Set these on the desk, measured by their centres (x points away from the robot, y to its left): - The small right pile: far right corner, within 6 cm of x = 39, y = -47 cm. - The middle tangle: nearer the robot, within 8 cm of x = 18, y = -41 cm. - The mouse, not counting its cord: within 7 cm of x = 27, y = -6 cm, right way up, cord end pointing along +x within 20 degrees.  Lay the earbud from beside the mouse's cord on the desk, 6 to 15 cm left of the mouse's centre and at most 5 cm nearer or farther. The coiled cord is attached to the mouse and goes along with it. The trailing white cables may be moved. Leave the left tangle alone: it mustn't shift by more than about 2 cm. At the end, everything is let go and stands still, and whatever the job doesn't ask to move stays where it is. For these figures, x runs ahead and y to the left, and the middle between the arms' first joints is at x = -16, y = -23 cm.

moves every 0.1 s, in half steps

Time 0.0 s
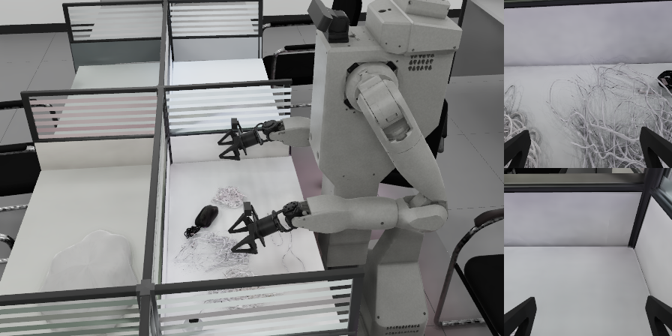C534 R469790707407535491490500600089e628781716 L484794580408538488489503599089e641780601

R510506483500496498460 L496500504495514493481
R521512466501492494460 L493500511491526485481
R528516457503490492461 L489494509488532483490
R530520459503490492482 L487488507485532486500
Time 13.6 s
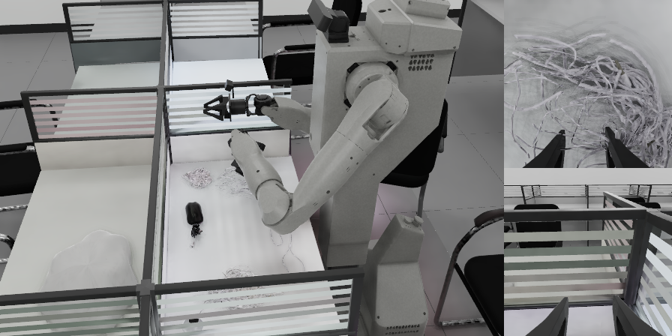C534 R456744706400504496496500600036e608787722 L501811689521594527584497446032e527762573

L491500505
L489500507
L489500507
L489502507e507510509
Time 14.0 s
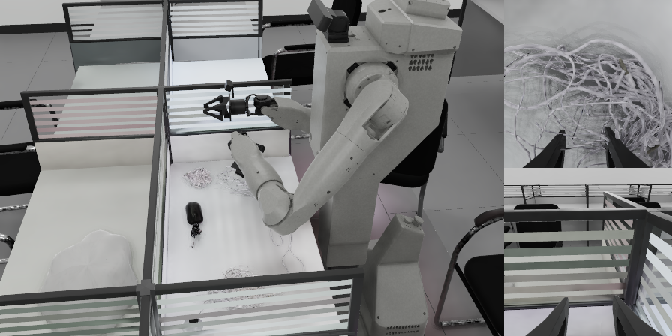C534 R456744706400504496496500600036e608787722 L501813690521594528584498445032e528763573

L491500505e507508507
L494498503
L494496501
L494498499
L494496501
L494496501
L494498499
L496498500
L496498500
L496498500
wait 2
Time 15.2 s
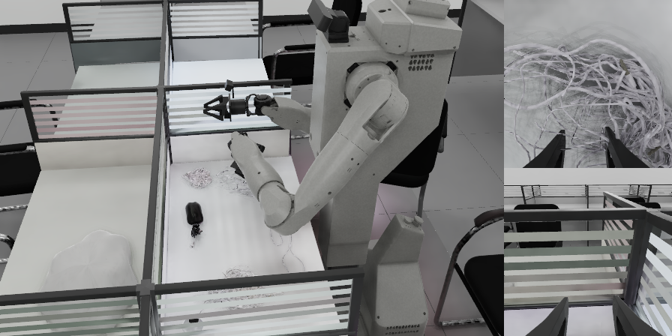C534 R456744706400504496496500600036e608787722 L500813691520594529584499445032e529764574

L498498500500502500540
L498498500500502500540
L500500498498500500539
L502500500498500500520
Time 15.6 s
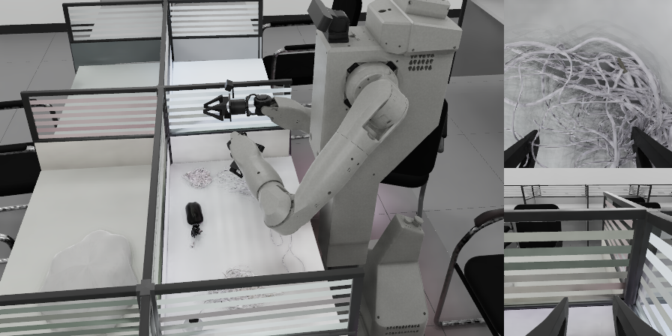C534 R456744706400504496496500600036e608787722 L500813690520594528583499445078e529764574

L502500500500502500508
hold
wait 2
L500468502500498500500
L500440502
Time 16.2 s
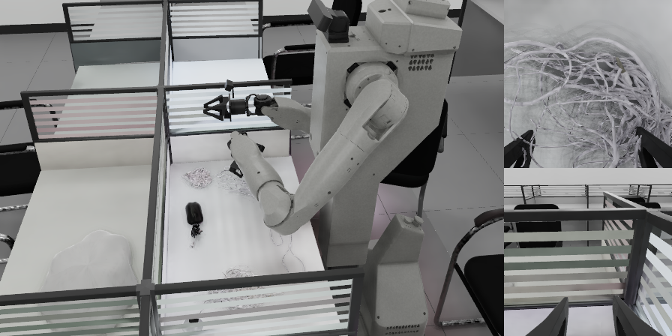C534 R456744706400504496496500600036e608787722 L501811690520594527584498445082e528763573

L498422498502496500500
L484416494504492502500
L473438473502486500500
L464460458502482500500
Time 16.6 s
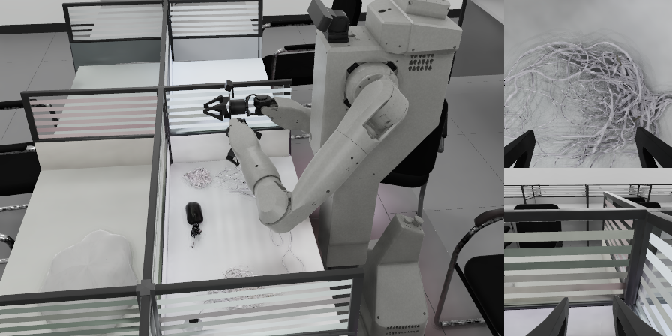C534 R456744706400504496496500600036e608787722 L496797688517594530587500451082e525759570

L457484446502480498500
L456500441502480498500
L457508444502478498500
L457508446502478498500
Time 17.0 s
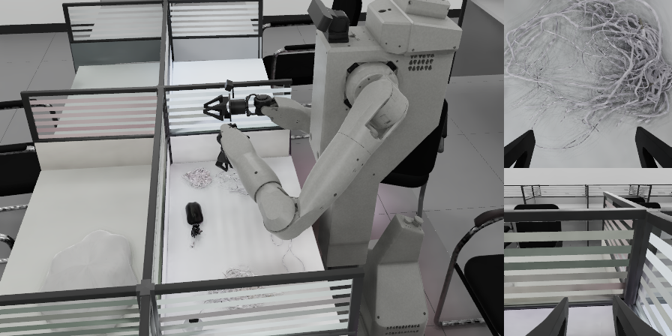C534 R456744706400504496496500600036e608787722 L487796677512593534594501465082e529758562

L457508446502478498500
L455506445502478498500
L453506443502478498500e530512479
L455508443502480498500e530514483
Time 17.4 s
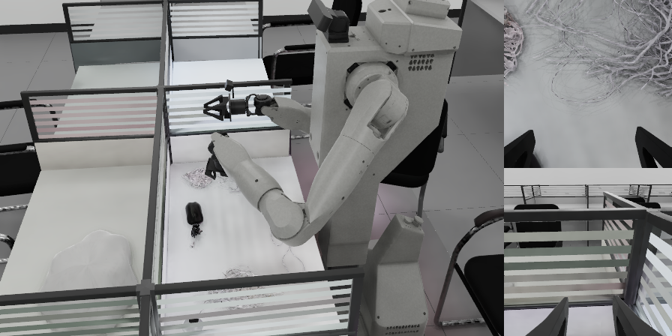C534 R456744706400504496496500600036e608787722 L476796666506593537598502480082e533759557

L459512446502480496500
L463512446500480496500
L457508448502478498500
L453504447502478500500
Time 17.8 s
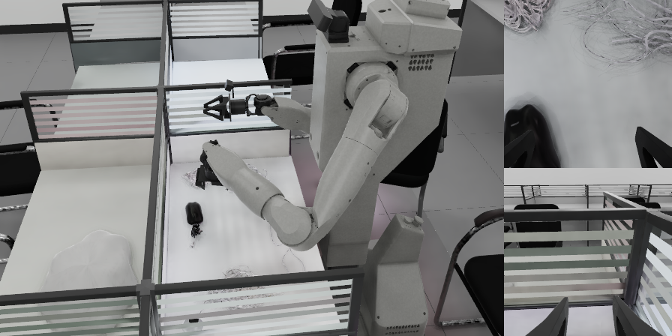C534 R456744706400504496496500600036e608787722 L467798655502592538600501494082e537760553

L453504445502478498500
L455506445502480498500e522512496
L461508452502480498500e522516500
L470510461502484498500
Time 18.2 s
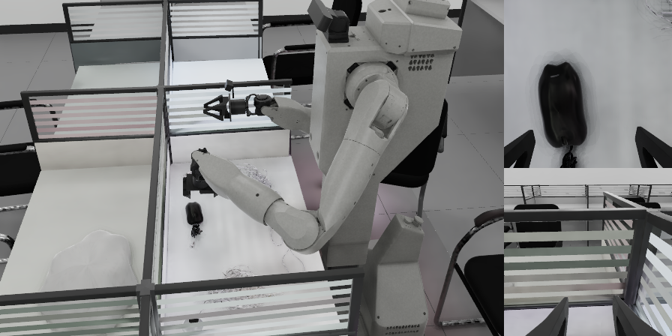C534 R456744706400504496496500600036e608787722 L456798643495592539600501509082e540761552

L482510474502488496500
L489502487502494498500
L487500487502494500500
L485498486502494500500
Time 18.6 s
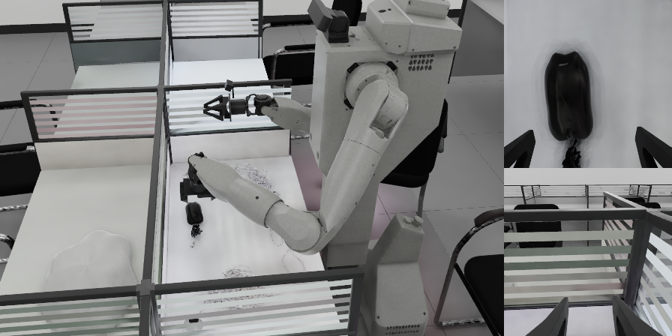C534 R456744706400504496496500600036e608787722 L454799640495592539599500514082e541762552

L485498484502494500500e509512509
L489500487502494500500e511514511
L493504491
L500506500502498496500
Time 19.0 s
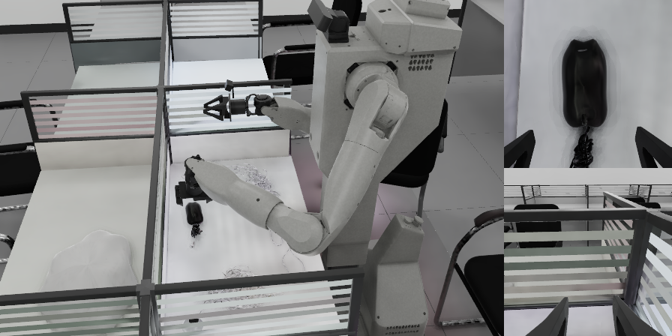C534 R456744706400504496496500600036e608787722 L450799636492592539598500519082e542763552

L496502498502496498500
L492498495
L496498500
L498496502e505510511
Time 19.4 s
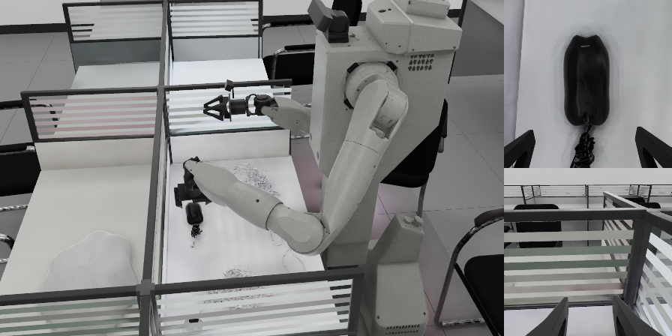C534 R456744706400504496496500600036e608787722 L450800635492592539598500520082e543764552

L500496504e507510511
L501498506
L505500509
L505500507
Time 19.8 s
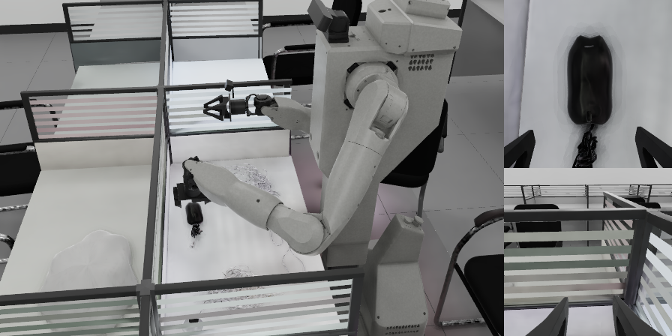C534 R456744706400504496496500600036e608787722 L449799635492592539598500521082e543764553

L502498504
hold
hold
hold
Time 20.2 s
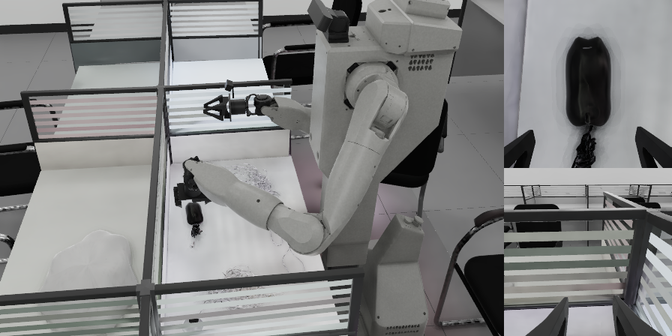C534 R456744706400504496496500600036e608787722 L449800635492591540598500521082e543765554

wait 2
L500524516502498500500
L501548532
L503540526
L508540525
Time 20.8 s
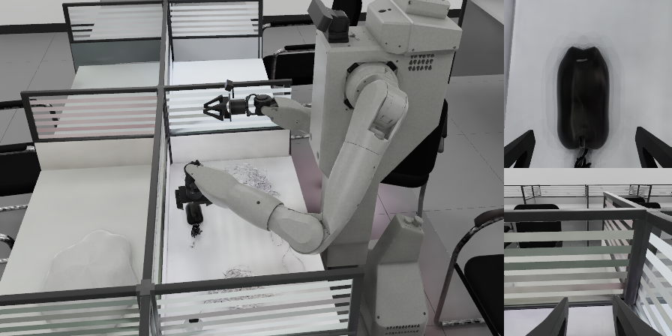C534 R456744706400504496496500600036e608787722 L451806640493591541598498521082e544768558

L496536518
L489536513e507520535
L497524510e507518529
L505522515
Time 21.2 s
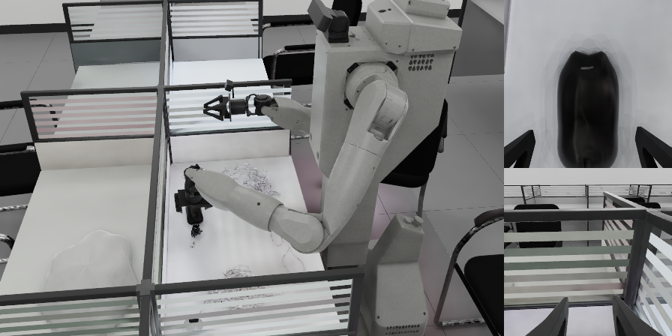C534 R456744706400504496496500600036e608787722 L449812642491591541598500521082e545771563

L503522512
L497522506
L497518506
L497516506e506512523
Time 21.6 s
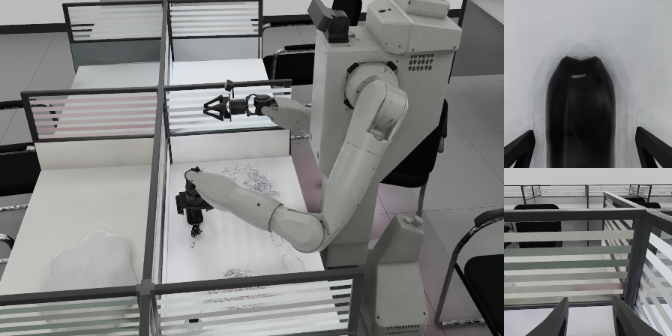C534 R456744706400504496496500600036e608787722 L449815644492591541598499521082e546772565

L497514506e506512525
L499518508
L501516508
L500510502
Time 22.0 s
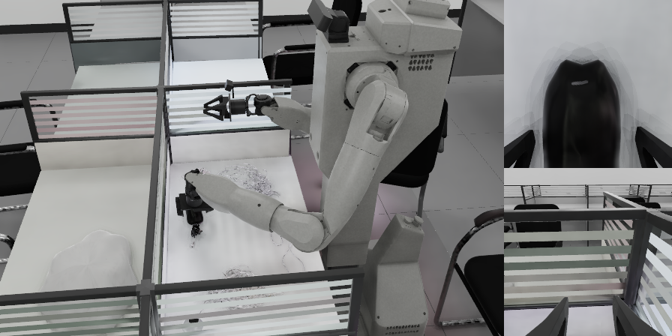C534 R456744706400504496496500600036e608787722 L449818645492591541598499521082e547774568

hold
hold
hold
L498500498500500500494
L498500500500500500494
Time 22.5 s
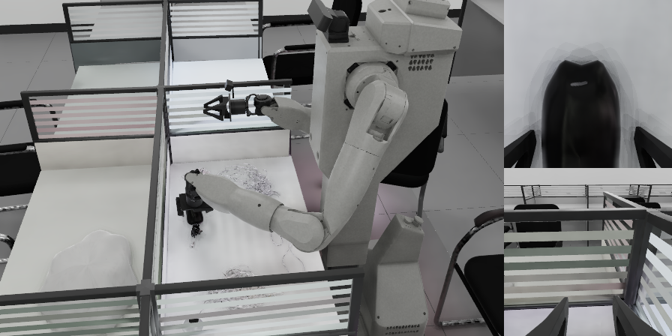C534 R456744706400504496496500600036e608787722 L449818645492591541598499521078e547774568

L500500500500500500488
L500500500500500500488
L500500500500500500488
L500500500500500500488
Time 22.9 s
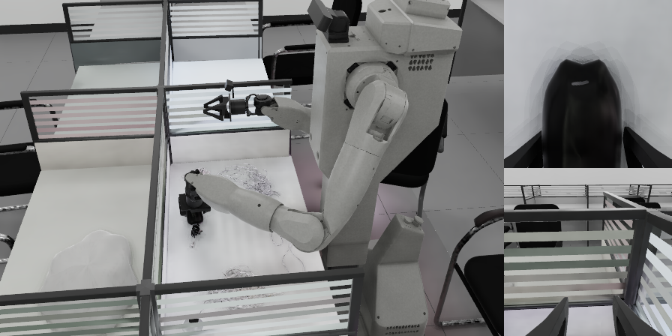C534 R456744706400504496496500600036e608787722 L449818645492591541598499521060e547774568

L500498500500500500488
L500500500500500500488
L500500500500500500494
L500500500500500500494
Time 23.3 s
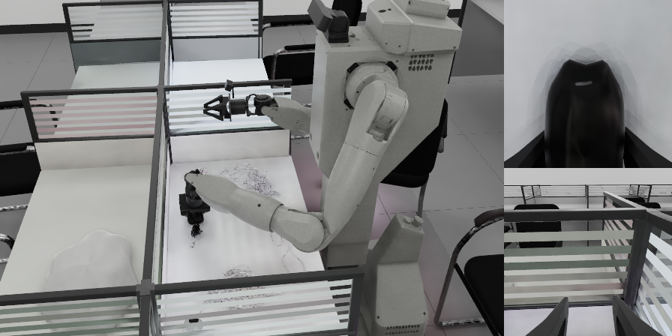C534 R456744706400504496496500600036e608787722 L449818645492591541598499521058e546774568

L500472498500506500494
L502444498500512498504
L508436483500524502500
L508438465499530506500
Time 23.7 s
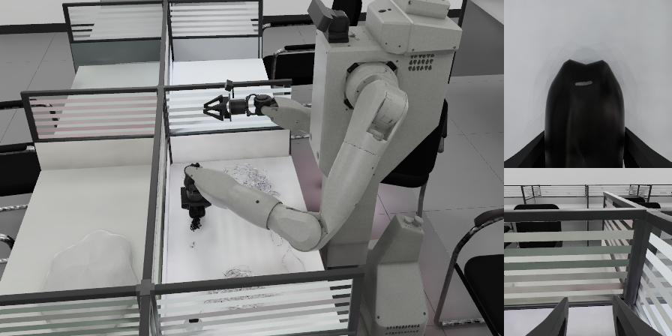C534 R456744706400504496496500600036e608787722 L451810645498591542600498509058e544771564

L521466448498534502500
L530490445498536500500
L537500449500538500500
L539500450500538500500
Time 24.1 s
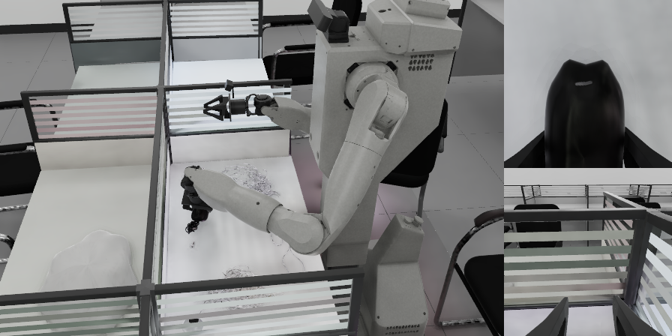C534 R456744706400504496496500600036e608787722 L458808636509591541598499482058e544766554

L537498449500536500500
L533496447500536500500e500462444
L533494449500536500500e496456441
L528490442498536502500
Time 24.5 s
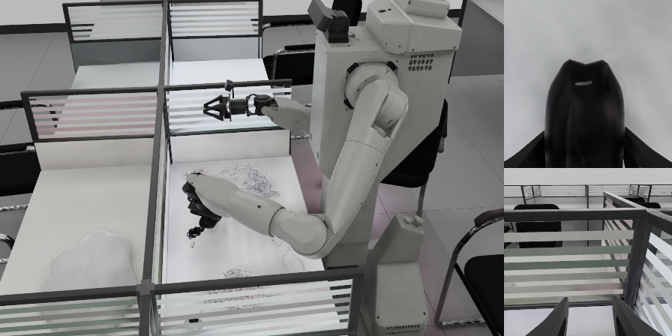C534 R456744706400504496496500600036e608787722 L467809627521591537590498456058e545760545

L526488442498536502500
L531492447500536502500
L535496451500538500500e499454450
L539498452500538500500e495448447
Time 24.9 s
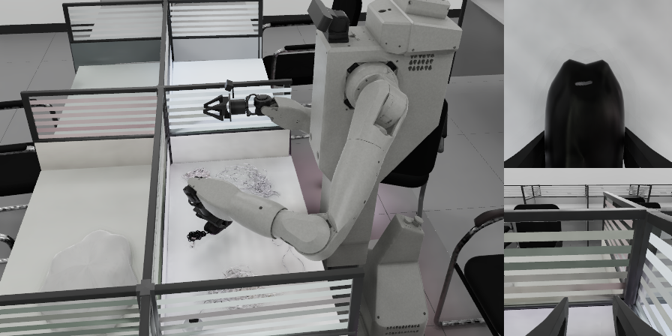C534 R456744706400504496496500600036e608787722 L475809618530590530574498433058e546754537

L530492443498536502500
L520482442500534504500
L527488446500536502500e498452458
L537496451500538500500e496448457
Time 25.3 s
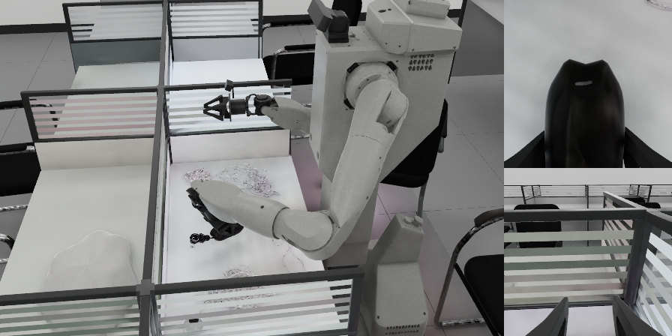C534 R456744706400504496496500600036e608787722 L482808608537591521553498415058e547747530

L533494447500538500500
L519486446500536502500
L520504456500534502500e497458472
L523520468500528500500e492458475
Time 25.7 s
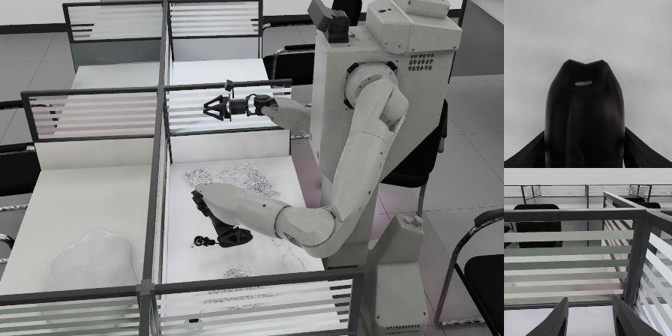C534 R456744706400504496496500600036e608787722 L489810599541590511530498405058e547740524

L515516473500522500500
L496508483500512504500
L491512493500506504500
L498518498e480476496
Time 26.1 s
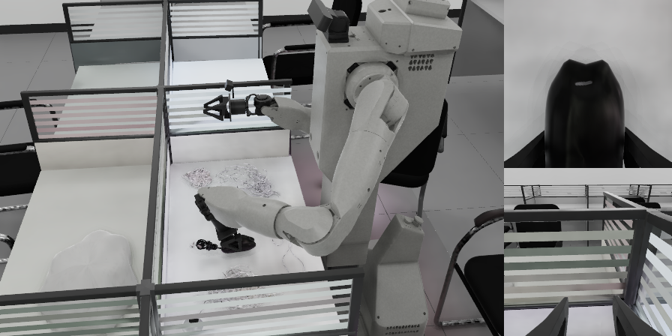C534 R456744706400504496496500600036e608787722 L490813597541591507522498402058e546737523

L500518500502504498500e476470496
L494512495
L480500496500502504500
L486504499500504504500
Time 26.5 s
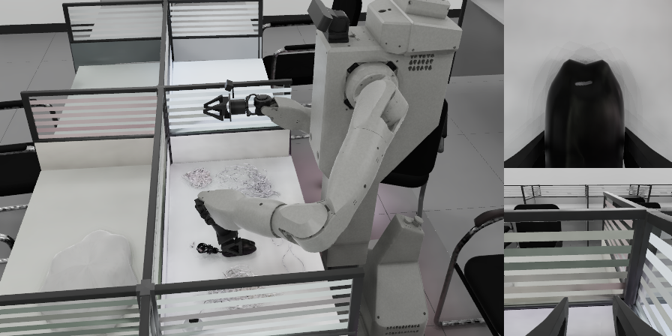C534 R456744706400504496496500600036e608787722 L490816596542591506519498402058e544734522

L498512502e484484500
L502508504e486482499
L492496497
L492496497
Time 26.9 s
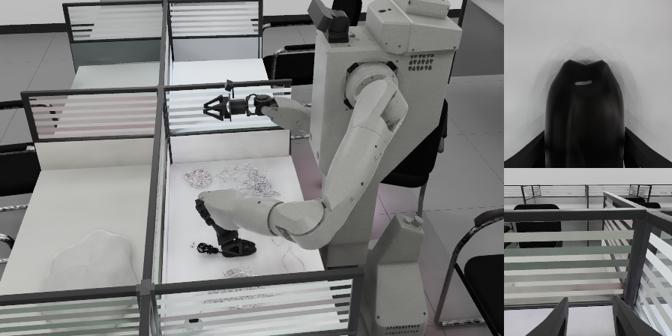C534 R456744706400504496496500600036e608787722 L490818597542591506518499402058e542733523

hold
hold
hold
L500500500500500500515
L500500500500500500515
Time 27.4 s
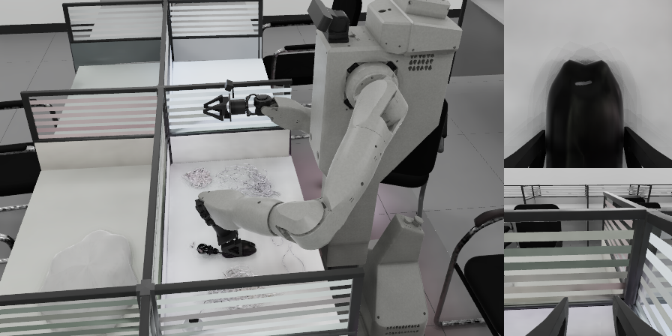C534 R456744706400504496496500600036e608787722 L490818597542591506518499402066e542733523

L500500500500500500511
hold
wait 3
L500472500
L500446500500496500500
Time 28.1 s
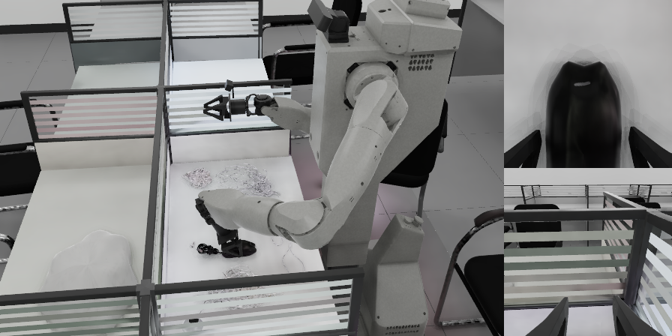C534 R456744706400504496496500600036e608787722 L490815597542590506518498402071e542731522

L492428501500490504500
L484426496497488506500
L472448501495478506500e487458487
L459468508495468508500e480466494
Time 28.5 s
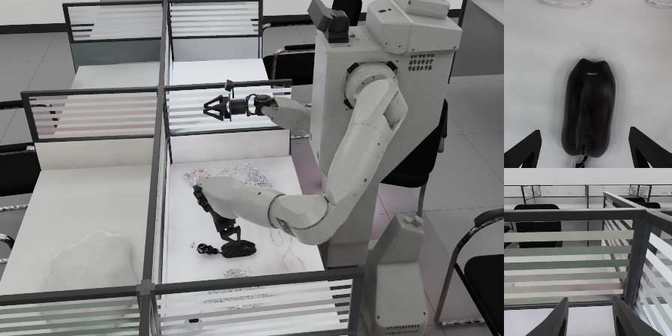C534 R456744706400504496496500600036e608787722 L487804597538592509530497405071e541725519

L445480507493466509500
L445488511495464510500
L450496513495464510500
L451498511493466509500
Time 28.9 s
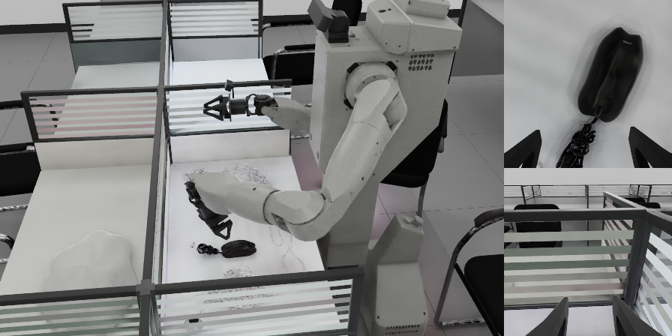C534 R456744706400504496496500600036e608787722 L476801599529595513554496416071e538723520

L451500511493466507500
L450500513493464507500
L448496513495464510500
L449498511495466510500
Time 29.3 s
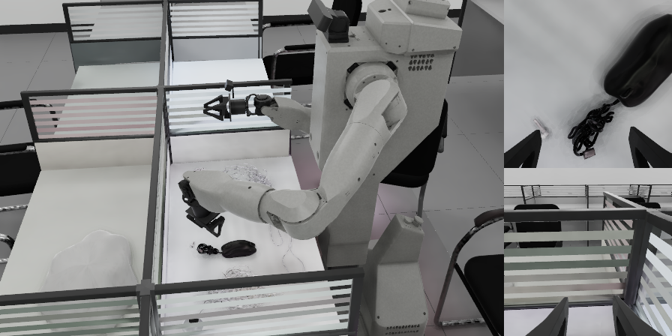C534 R456744706400504496496500600036e608787722 L466801600519597515574496433071e535724523

L449500509493466509500
L449500511493464509500
L452502515495466508500
L457506512495472508500
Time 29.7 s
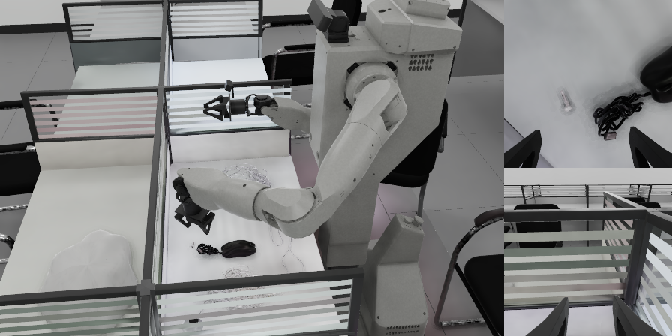C534 R456744706400504496496500600036e608787722 L455801602509599514588498453071e532726526

L469508509495480506500
L487516507498490502500
L498524504
L502526500
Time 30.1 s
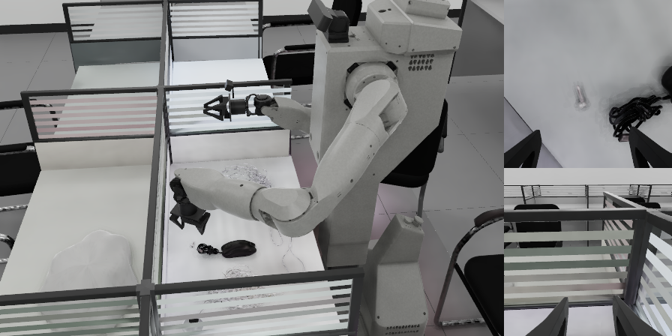C534 R456744706400504496496500600036e608787722 L452803603506599513591499460071e531727528

L502522500
L502520502
L500520504
L500520504500498500500
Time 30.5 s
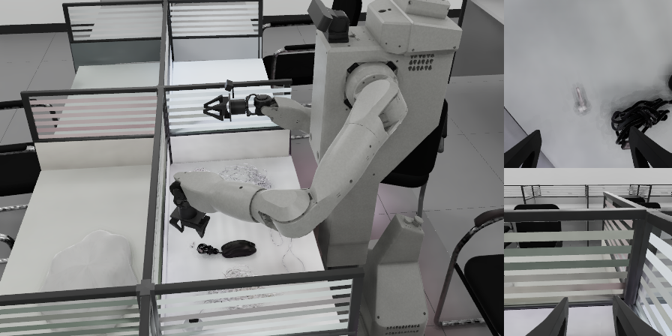C534 R456744706400504496496500600036e608787722 L451806603506599513592499460071e531728529

L502518502
L504512502
L504506502
hold
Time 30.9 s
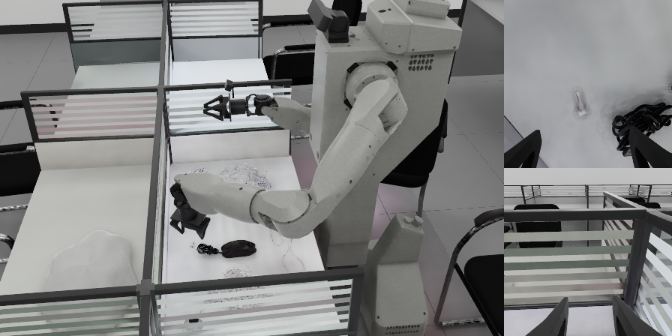C534 R456744706400504496496500600036e608787722 L452807603506599513592499461071e531729529

hold
L500522502500494500494
L498536502500488500494
L502542502500486498488
L506528503500492498488
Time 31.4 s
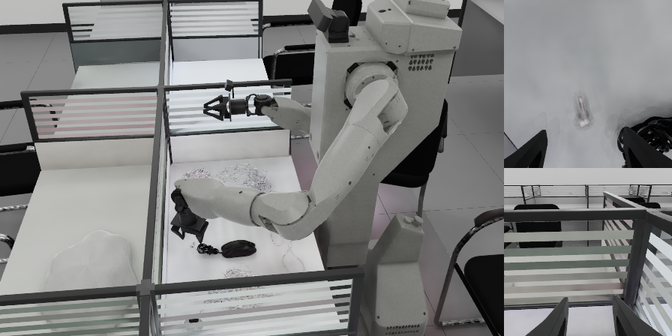C534 R456744706400504496496500600036e608787722 L451813603505599513594500467058e531732530

L504520502500496500488
L500518502500498500488
L500516502500500500488
L502516502500500500488
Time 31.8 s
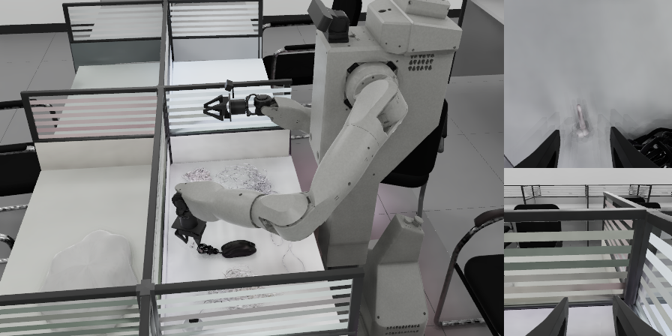C534 R456744706400504496496500600036e608787722 L451816603505599513595500468038e531733531

L502516500500500500491
L500518498500500498495
L502518498
L502512502
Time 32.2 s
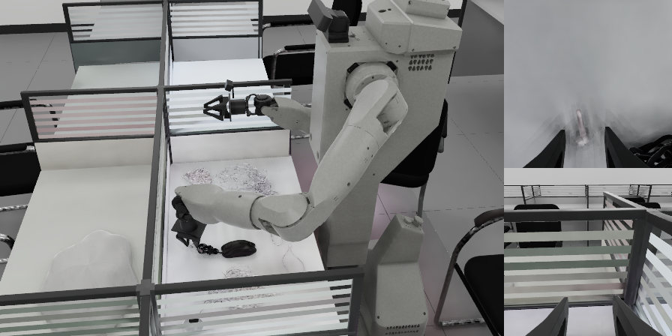C534 R456744706400504496496500600036e608787722 L451819603505599513595499469032e531734532

L502506502
L502502502
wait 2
L502502502500500500495
L502502502500500500495
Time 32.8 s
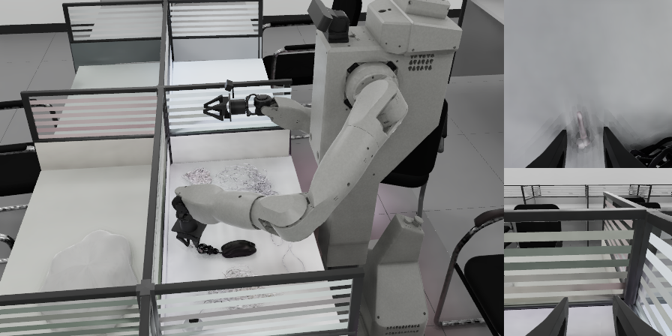C534 R456744706400504496496500600036e608787722 L451819603505599513595500469028e531734532

L502502502500500500490
L502502500500500500490
L502502498500500500490
L504502498500500498491
